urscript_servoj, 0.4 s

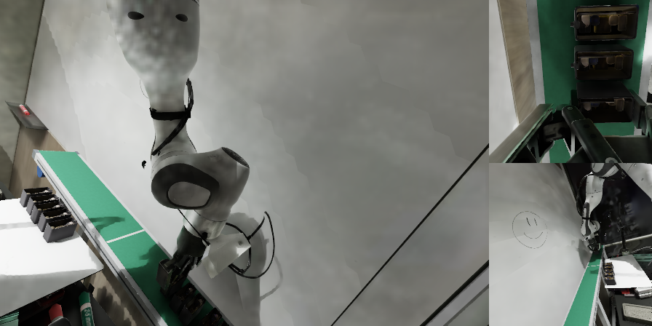R joints -17 20 -13 -133 8 153 -123, 446 -276 80, 1 -2 -100, -100 7 -1, 50. Camera 92 -425 511, 91 34 -23, 41 -79 45
servoj([-0.3026, 0.3539, -0.2333, -2.3220, 0.1457, 2.6712, -2.1536])
rq_move(111)

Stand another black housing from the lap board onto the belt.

servoj([-0.3287, 0.3794, -0.2182, -2.2893, 0.1674, 2.6410, -2.1908])
rq_move(226)
